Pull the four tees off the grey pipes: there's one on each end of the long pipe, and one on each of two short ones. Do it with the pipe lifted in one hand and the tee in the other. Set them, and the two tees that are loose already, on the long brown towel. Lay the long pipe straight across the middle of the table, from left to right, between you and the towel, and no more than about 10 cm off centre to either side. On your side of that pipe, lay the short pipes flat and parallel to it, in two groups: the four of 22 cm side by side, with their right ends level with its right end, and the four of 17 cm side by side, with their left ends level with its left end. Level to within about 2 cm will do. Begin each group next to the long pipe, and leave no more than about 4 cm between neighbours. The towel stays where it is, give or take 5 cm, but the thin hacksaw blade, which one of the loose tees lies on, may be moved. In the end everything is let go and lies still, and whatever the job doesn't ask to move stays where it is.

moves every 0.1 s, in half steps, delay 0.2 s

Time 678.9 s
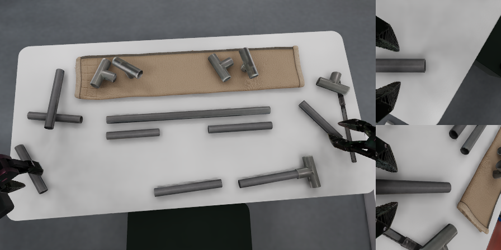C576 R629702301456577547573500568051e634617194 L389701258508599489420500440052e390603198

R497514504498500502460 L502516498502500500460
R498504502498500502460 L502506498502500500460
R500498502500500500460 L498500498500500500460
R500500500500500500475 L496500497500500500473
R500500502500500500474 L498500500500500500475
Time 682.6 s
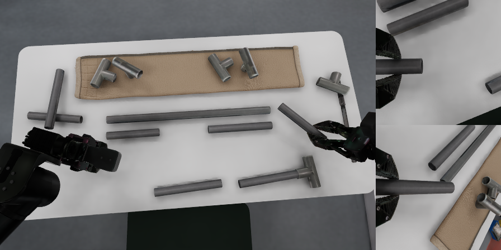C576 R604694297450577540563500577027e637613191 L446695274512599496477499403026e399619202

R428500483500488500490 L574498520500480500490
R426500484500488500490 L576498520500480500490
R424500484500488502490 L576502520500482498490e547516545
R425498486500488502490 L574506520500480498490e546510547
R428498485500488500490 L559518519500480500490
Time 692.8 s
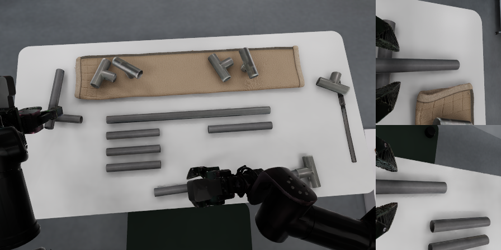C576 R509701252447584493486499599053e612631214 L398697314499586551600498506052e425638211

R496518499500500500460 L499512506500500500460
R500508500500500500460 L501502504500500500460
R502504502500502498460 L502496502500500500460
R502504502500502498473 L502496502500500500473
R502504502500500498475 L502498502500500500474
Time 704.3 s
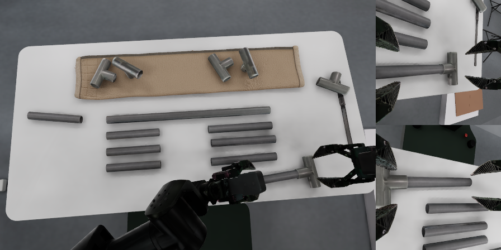C576 R603689267448585493486499599057e643597195 L562691259572568514520499402052e451650202

R497506485498498500500 L506498487498500498500
R498504487 L506500487
R498504491 L505500493
R499502494 L505498497
R499502496 L504498499
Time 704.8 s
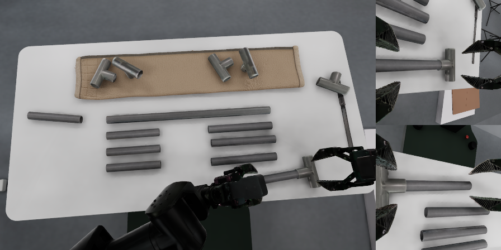C576 R603690265449586493485499599057e643595194 L563691256573567514521497402052e451650201

R499504496 L502498498
R499504496 L502498498
R499502496
hold
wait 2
R496518499 L508514501
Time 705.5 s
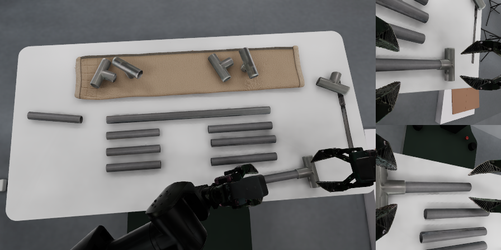C576 R603690264449585492484499599057e643596194 L563691256574566513521497402052e451650201

R492536499 L514530503
R491548496498498500500 L514544501
R490548498 L514546501
R490542498 L514542501
R492536501 L512538502e501496514
R494532499 L508532501e497494518
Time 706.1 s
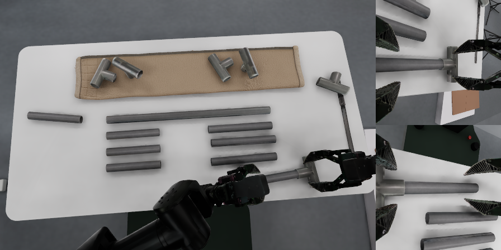C576 R601699264449586491483500599057e641601195 L567699257574566513520497402052e453651201

R494526499 L503526507
R498514500500500500460 L499516506500500502460
R500504500500500500460 L499506504498500500460
R502500500500500500460 L499500504500500500460
R502500500500500500469 L497500504500500500473
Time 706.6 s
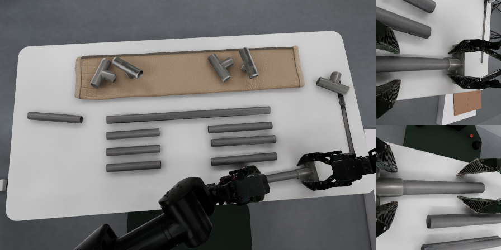C576 R599705263449586491483500599032e639605196 L569704257574566513520496402027e454650202

R502500500500500500469 L497500504500500500475
R500500500500500500469 L497500504500500500475
R500500500 L497500504500500500475
R500486500 L498486502
R500472500 L500472502
R502458500 L499458504
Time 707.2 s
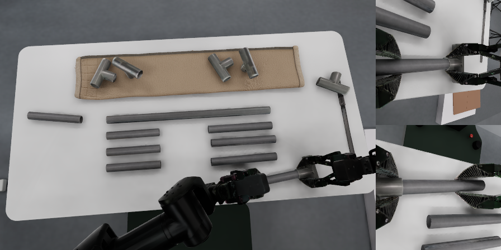C576 R599704263449586491483500599032e640604196 L569704256574566512520495402026e454650203

R502450502 L499450504
R502446502 L499446504e493488525
R502446502 L499446504e493488529
R499468504 L499466508
R501488504 L501488506
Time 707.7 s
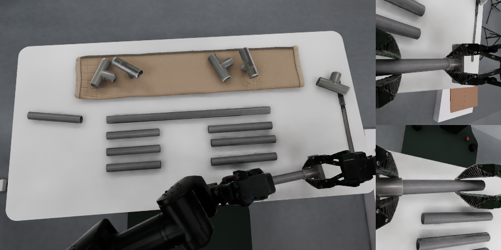C576 R599694263449585491483501599032e642599194 L569694256574566512520495402026e453649206

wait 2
R504500501 L496500501
R508500501 L492500501
R514500503 L486500499
R518500503 L484500499
R516500503 L482500497
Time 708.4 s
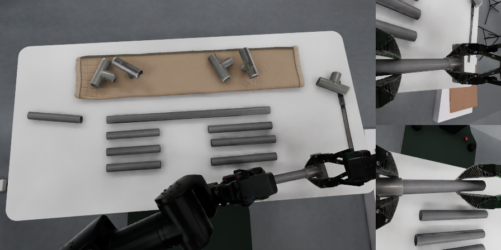C576 R600692264449586491483500599032e643597194 L568691257574566512520496402026e452648207

R516498503 L482502497
R513498505 L484502497e479494506
R513498506 L486502497e478492508
R513498506 L484502499
R509498506 L491502496
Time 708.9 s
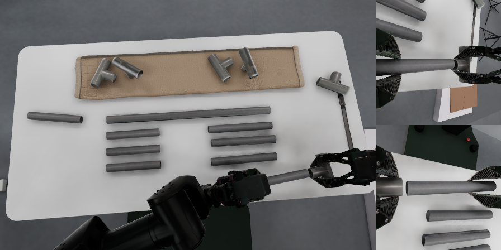C576 R604692264449586491483501599032e643597194 L565691256574566512521495402026e448648207

R501498504 L497502495
R497496504 L501502496
R497496504 L501502496
R497496504
R498498502
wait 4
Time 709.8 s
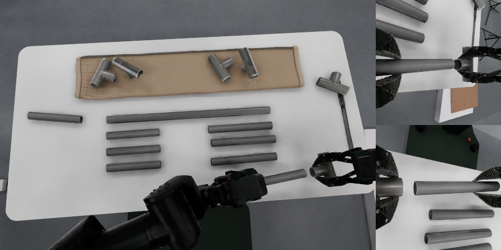C576 R605692264449586491483500599032e642597195 L563691256574566513520496402026e446647207

R494498521500510502490
R490498543499522504490
R486498563501532504490
R487500571501536504490
R483498572501536504490
R480496574501536504490
R483496572501534504490
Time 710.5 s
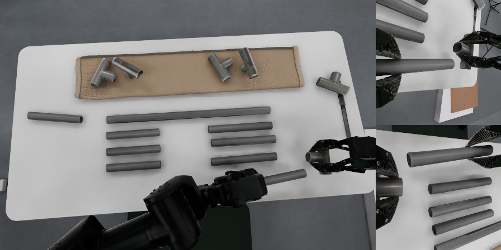C576 R602692279446584506511500599032e641601197 L563691256574566513520496402026e446647208

R482496574501534506490
R482496574501536504490 Le492494511
R484496574501538504490 Le492492513
R481494572503536505490 L497498506
R481494572503536505490
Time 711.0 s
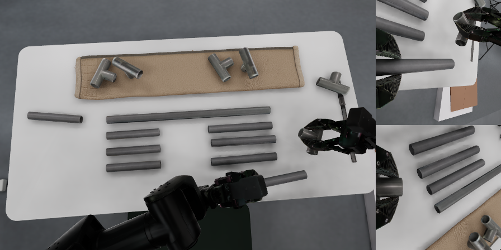C576 R599692296447582522540501592032e638606202 L563691255574566512520495402026e446647208

R481494572503534505490
R480494574503534505490e469538527
R484496574503536505490e464540528
R484496574503538505490
R485498572503538505490 L487502504506502501490
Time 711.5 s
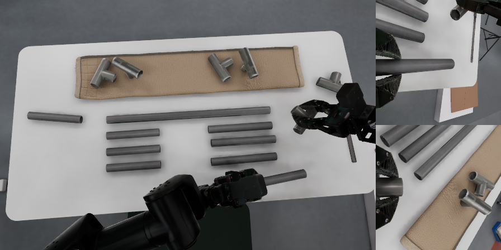C576 R595691314455579541567500574032e632613208 L563691256574566512520496402026e445646209

R482494574505536505490 L474504509512504502490
R485496572503536505490 L463510513516506503490e451482511
R485496572504536503490 L461510511518510503490e448480509
R483494572506536503490 L457514512520510504490
R483496572505536505490 L460516509518510503490
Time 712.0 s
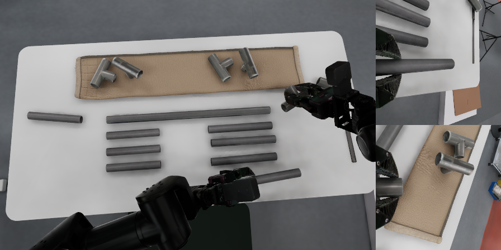C576 R591691335472576558590500545032e618621218 L557692258574566516516506402026e437644209

R483498570503538505490 L464526508516508503490
R483498570504536503490 L470530509516508501490
R486498542502520502490 L481522503510504502490
R491506535502518502490 L488524498504502503490
R499512540502524500490 L498520498
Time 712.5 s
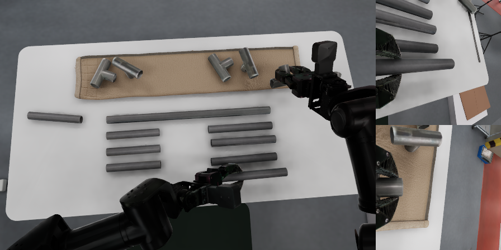C576 R587690350487574566598500519032e604626228 L550696261574564520510520403026e429641209

R485512538502520502490 L494524499502502500490
R491514525502512502490 L494520499
R499520514502508500490 L496518497
R501524506 L498516498
R499520506498504500490 L500514498
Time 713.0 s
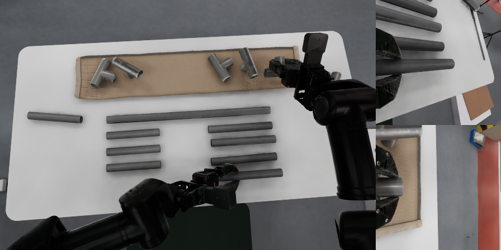C576 R586693358497572569600501504032e594625234 L548701261574564521508522403026e427641208

R499512504 L500510498
R498510502 L502508498
R500514500 L504508499
R498518498 L502510498
R498516498 L503508496
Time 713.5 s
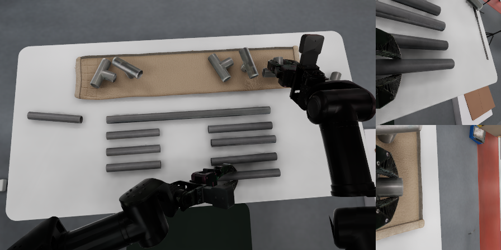C576 R586697359499572569600501501032e591624235 L548703261574564521508522403026e428641208

R498510498500500500521 L503506496502500500514
R498506500500500500521 L505502497502500500513
R498504500500498500518 L505500497500500500512
R500506498498498500508 L503500496498500500506
R500504498
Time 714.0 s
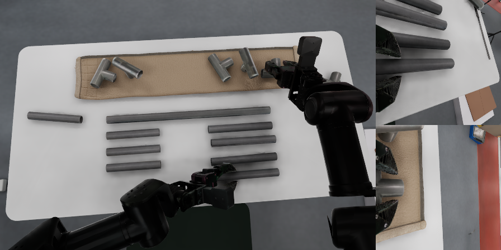C576 R586698359498572569600501501049e590624235 L548705261574564521508523403037e428641207

hold
hold
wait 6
L498490500
L494478499
L486462499
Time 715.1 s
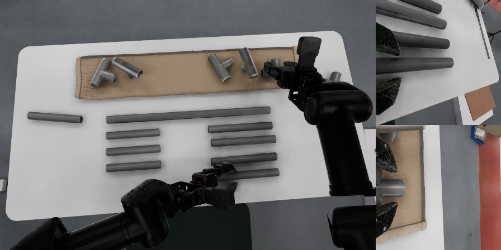C576 R586699359498573569600501502051e590624236 L548704260574564521508522403038e427641207

L477452502
L462450509502500502514
L448456515503500507514
L434470524502498511511
L434480526500498510505
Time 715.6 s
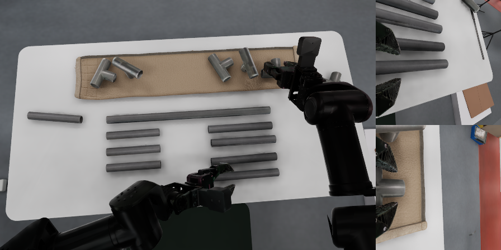C576 R586699359498573569600501502051e590624236 L541695260572566520507522403048e422638208

L429490530500498510500
L429494530501498508500
R500492498 L427496529501498508500
R501484496 L429496530502500511500
R503474494 L429496530502500511500
